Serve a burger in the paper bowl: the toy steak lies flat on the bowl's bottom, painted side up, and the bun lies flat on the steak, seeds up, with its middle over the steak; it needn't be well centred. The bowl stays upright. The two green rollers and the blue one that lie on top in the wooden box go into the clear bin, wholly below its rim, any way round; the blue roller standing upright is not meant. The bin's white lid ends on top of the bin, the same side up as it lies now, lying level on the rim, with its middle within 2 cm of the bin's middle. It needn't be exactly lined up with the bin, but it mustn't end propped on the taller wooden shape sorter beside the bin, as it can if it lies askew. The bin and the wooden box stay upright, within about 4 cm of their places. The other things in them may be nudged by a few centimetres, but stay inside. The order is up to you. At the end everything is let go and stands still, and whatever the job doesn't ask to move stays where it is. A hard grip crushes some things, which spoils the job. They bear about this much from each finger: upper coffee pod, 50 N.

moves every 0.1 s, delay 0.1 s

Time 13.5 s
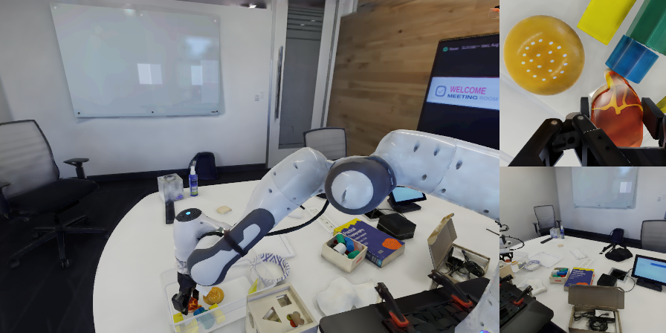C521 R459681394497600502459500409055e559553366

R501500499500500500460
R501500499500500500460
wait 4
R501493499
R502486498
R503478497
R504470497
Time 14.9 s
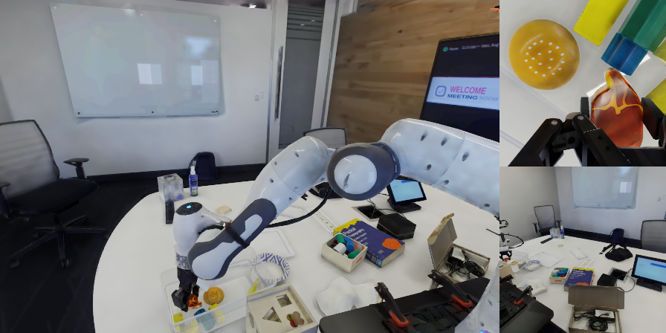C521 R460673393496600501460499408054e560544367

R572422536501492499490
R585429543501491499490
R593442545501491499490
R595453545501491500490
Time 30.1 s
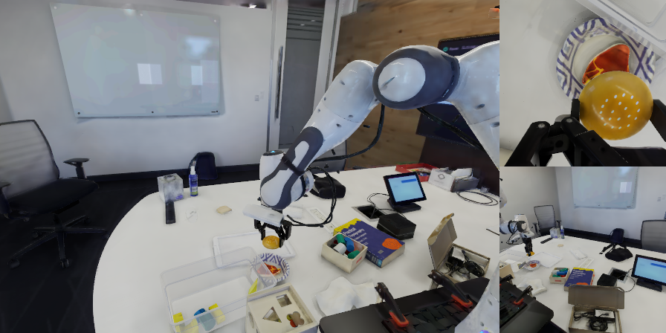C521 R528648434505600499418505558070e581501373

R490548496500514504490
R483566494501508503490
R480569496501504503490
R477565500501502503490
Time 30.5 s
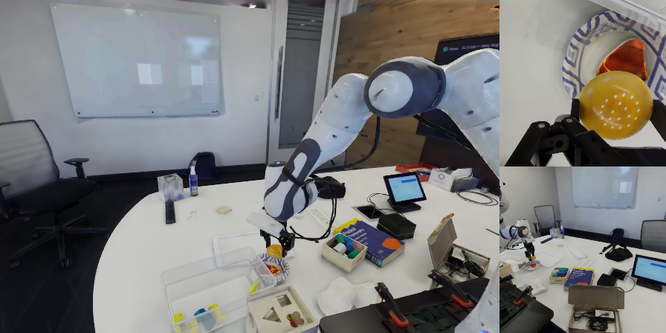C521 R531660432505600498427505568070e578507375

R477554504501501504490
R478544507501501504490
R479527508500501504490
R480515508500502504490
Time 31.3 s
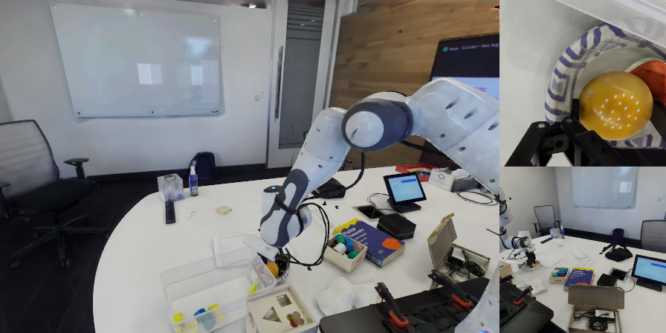C521 R529679431505600499427504568070e572522379

R488501503500501503490
R492502502
R496502502
R499502501
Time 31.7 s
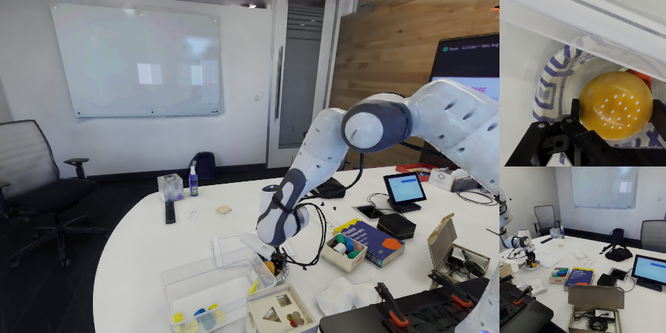C521 R526678432502600499428502570070e572523379

hold
hold
hold
hold
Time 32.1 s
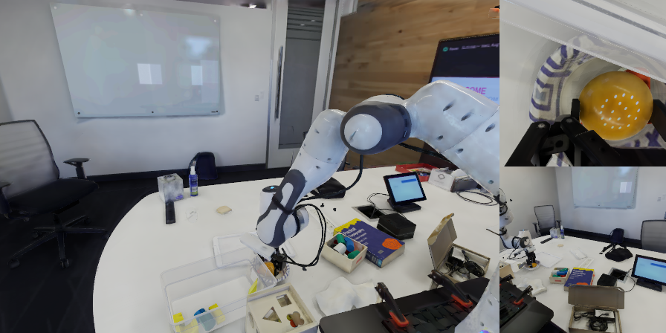C521 R525679432502600499428502570070e572524379

hold
hold
hold
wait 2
R501499499500500500514
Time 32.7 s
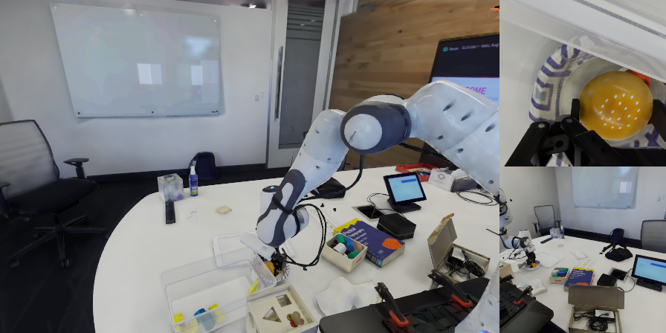C521 R525679432502600499428502569070e572524379

R501498499500500500511
R502486500500500500511
R504473501
R518457504498497502461
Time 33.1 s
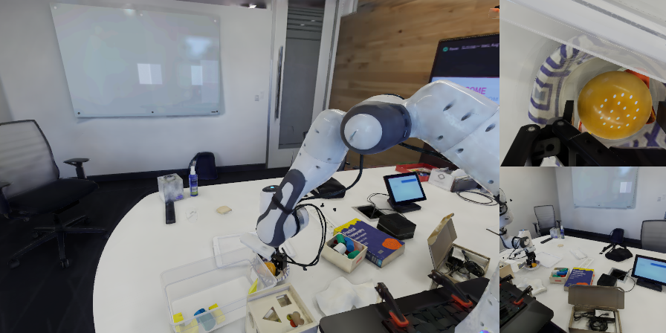C521 R525679433501600499428501569082e573522380

R534446507497495504461
R556439510495492506464
R570437512493491509475
R580439512493489510485
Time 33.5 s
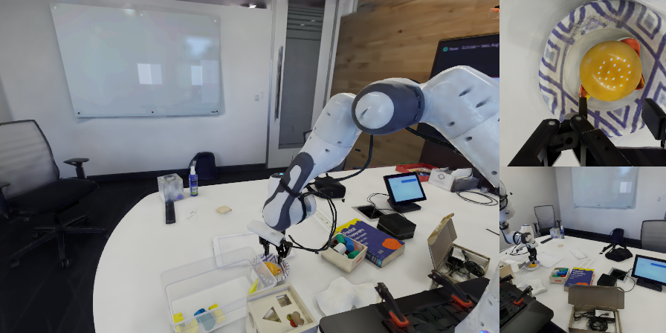C521 R532667437497600498424499565053e581513382

R583443512493489511495
R585450510494488511500
R584456508494488510500
R583463508493487510500
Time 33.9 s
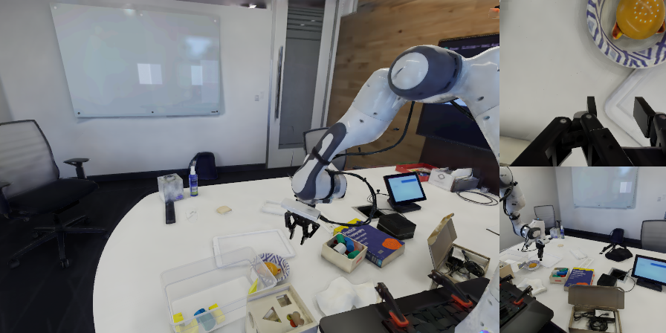C521 R556652446486599491418493557042e604499389

R583468509493487510500
R582473511493488510500
R582478513493488510500
R581483514493488510500
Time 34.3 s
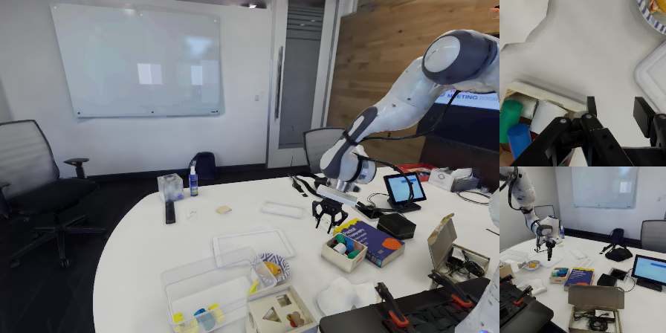C521 R582644451477596484413487547042e624493390

R579486518493488511500
R571492519493489511500
R564498520493490511500
R545514514494491508500
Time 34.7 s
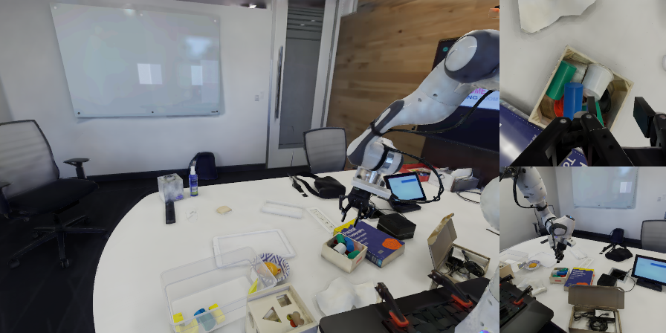C521 R607639456469592476409480537042e638493390

R531527509495493506500
R512541500496495503500
R499548493496497501500
R496538493497498499500
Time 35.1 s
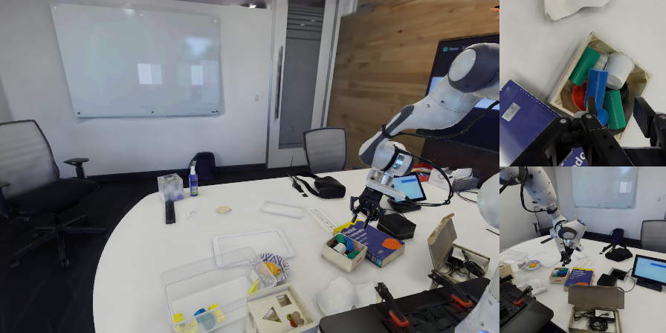C521 R616644457464589471409473532042e645498394

R498525498
R501513502
R504505504
R505503504
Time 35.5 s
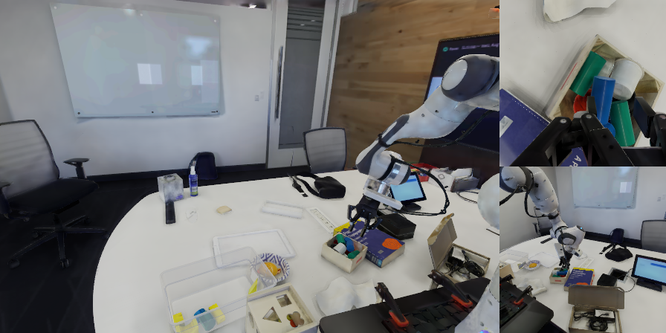C521 R614651455463588469409473532042e646503397

R505504503
R505504501
R504504500
R503504500
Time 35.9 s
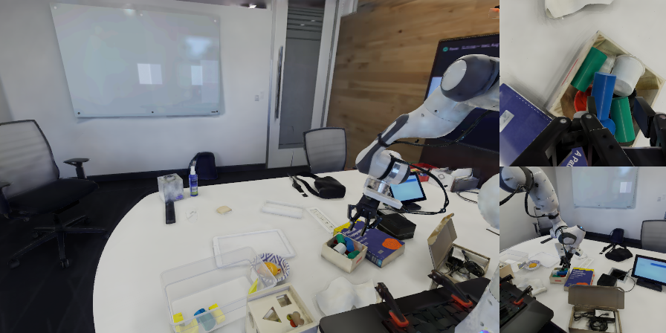C521 R615651456464588469409473530042e645503397

R501503500
hold
hold
hold
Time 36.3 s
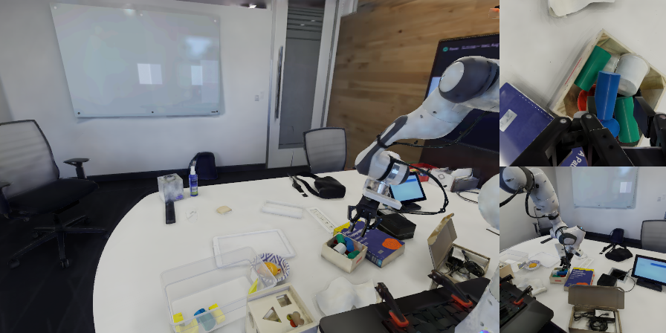C521 R616652456465589469408475531042e645504398

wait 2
R500498499
R500498499
R500498499
R500498499
R497506497501500499500
R493514496502500498500
R491520494
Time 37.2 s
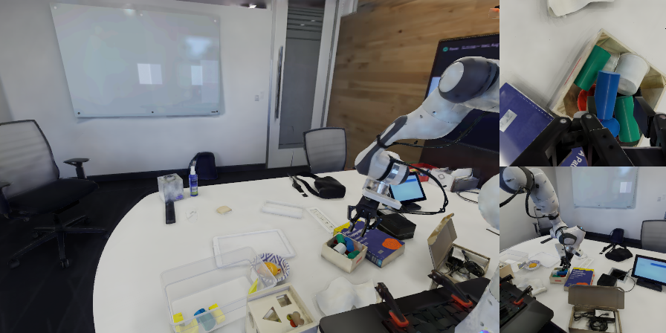C521 R615652456466589469408475531042e645505398

R490525492
R491527491
R493527491
R494526492
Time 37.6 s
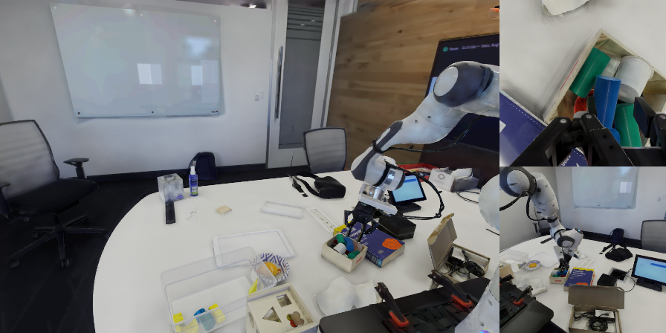C521 R612658455466589469408476531042e643507400

R494524492
R496518495
R498511497
R500506499
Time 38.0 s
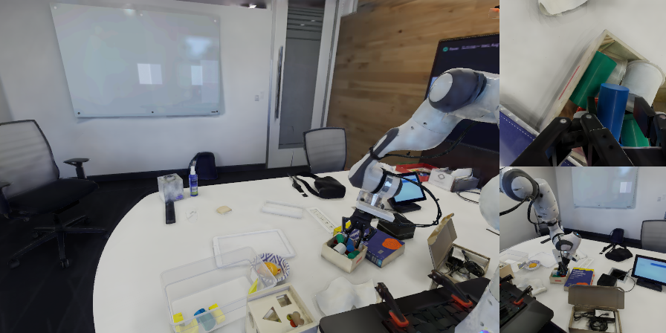C521 R610664452467589469408476531042e643511402

R501503501
R501502501
R501502501
hold
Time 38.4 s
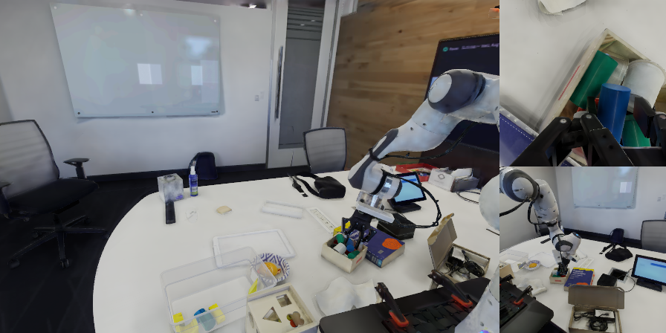C521 R610665453467589470408476531042e643511402

R500502498
R500501497
R499500497
R499500499
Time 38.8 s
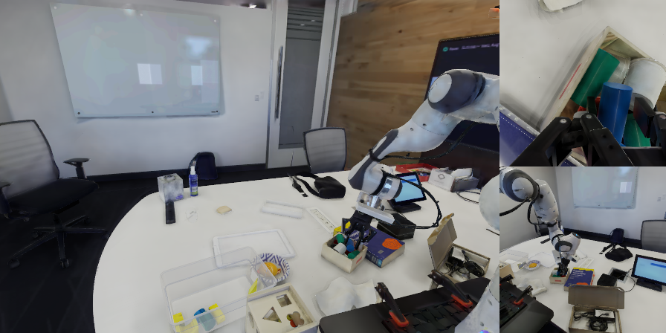C521 R610665453467590470408477531042e643511402

R500499500
hold
hold
R500499500500500501460
R500499500500500501460
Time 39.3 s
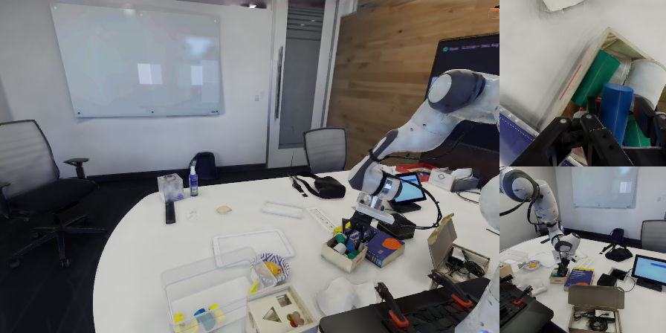C521 R610665452467590471408477531041e643511402

R500499500500500501461
R500499500500500501470
R500499500500500501471
R500499500500500501471
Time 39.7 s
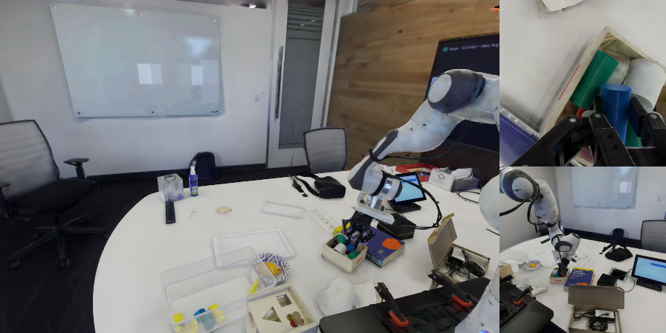C521 R610665452467590471408476531029e643511402

R500499500500500501471
hold
hold
hold
hold
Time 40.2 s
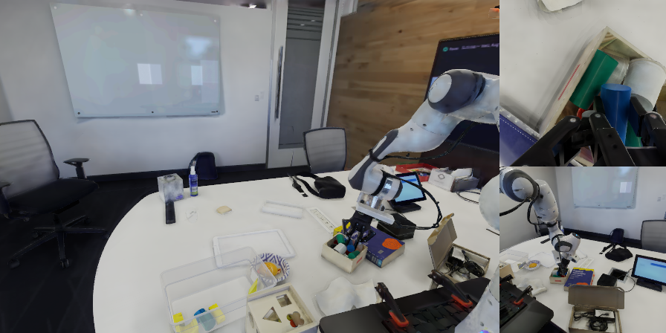C521 R610665452467590471408476531029e643511402

R502492500
R504485501
R507478503
R508472504
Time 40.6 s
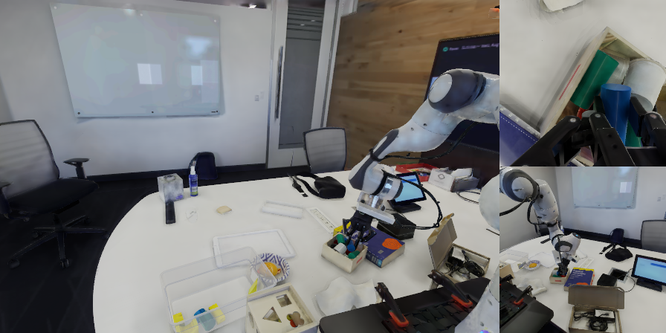C521 R611665453466590471408476531029e643510402

R511458507
R512447509
R501444504500498499490
R490444497501496498490
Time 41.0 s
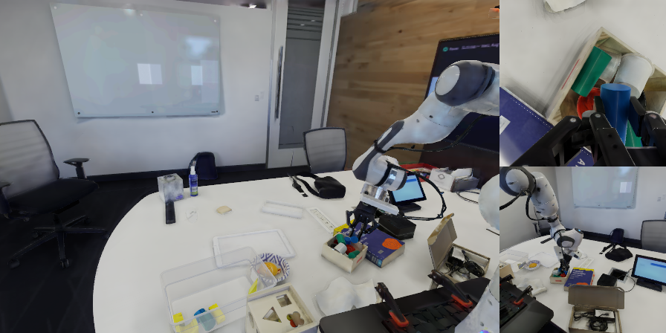C521 R614655456466590471408475531029e644505398

R464455483502493497490
R443465471503491495490
R426474462504489494490
R418479459505489493490
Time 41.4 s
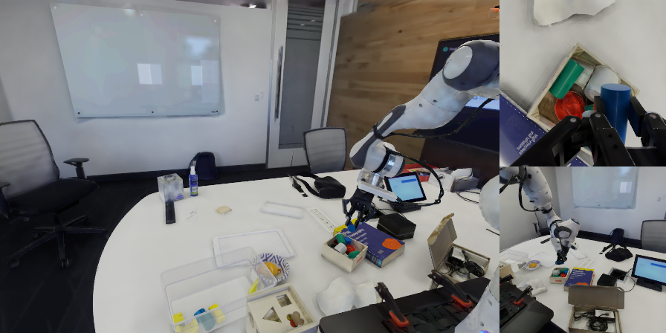C521 R605642454468590471406475523029e639496392

R416483458506490492490
R419485459507490492490
R422488461507490492490
R423491463508490492490
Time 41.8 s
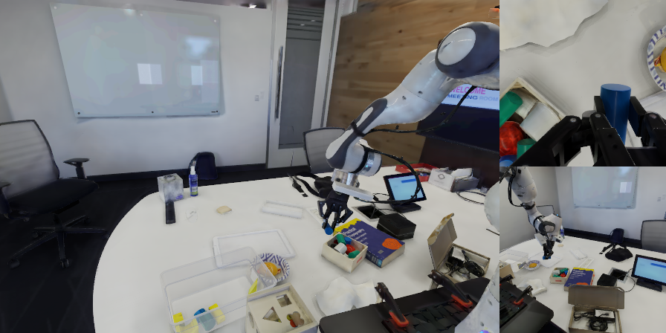C521 R577638442476593471403478510029e627490387

R423494465508490493490
R421496466508490493490
R420497467508490493490
R418498468508490494490
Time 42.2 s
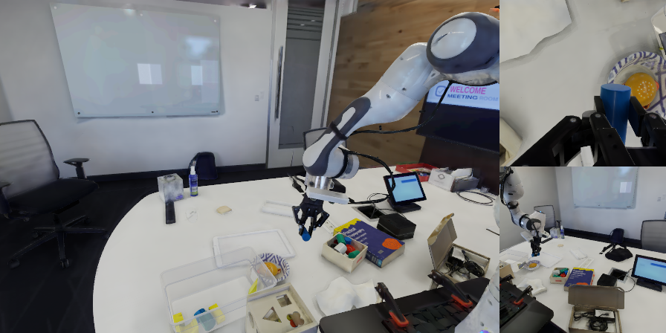C521 R553637430484595474402483496029e614489383

R415498471508491494490
R413501474507491495490
R414512476507490495490
R415523477507490494490
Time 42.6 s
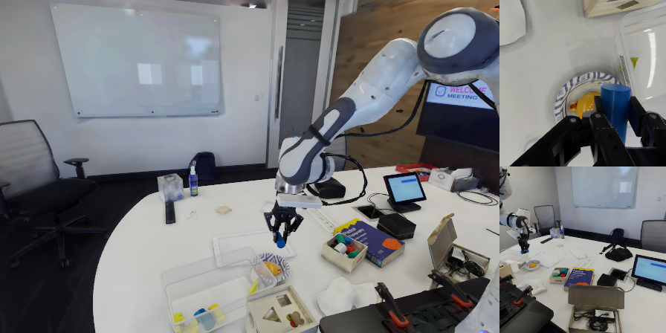C521 R528634417491597479402488483029e601490379

R421542479507490493490
R425557482507490493490
R436574487506491494490
R446586492506491494490
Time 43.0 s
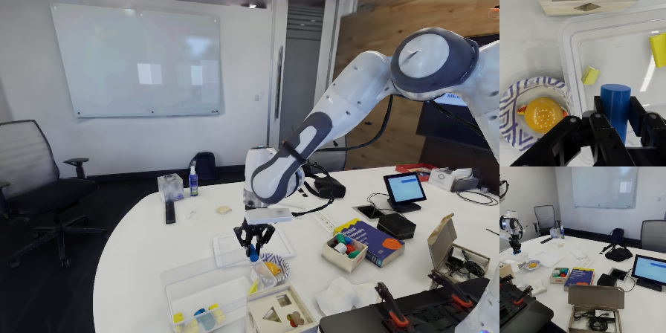C521 R506642408498599484405493470029e587500377

R462587500505495495490
R474584507504498497490
R482571510503501499490
R486560512503502500490
